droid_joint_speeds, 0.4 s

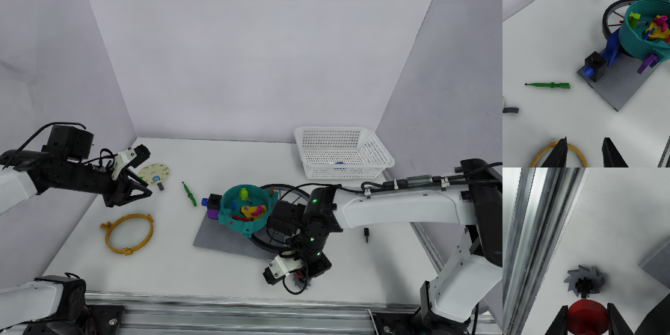R joints 66 99 65 -56 0 -50, 118 -129 63, -1 -1 -100, 90 44 -1, 34. L joints -6 57 50 -45 34 37, 247 282 211, 44 -60 -67, -81 -59 -1, 25. Camera -174 11 666, 75 0 -66, 2 -100 2

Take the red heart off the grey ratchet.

[-0.25, -0.27, 0.09, -0.36, 0.00, -0.25, 1.00, 0.00, 0.00, 0.00, 0.00, 0.00, 0.00, 0.75]
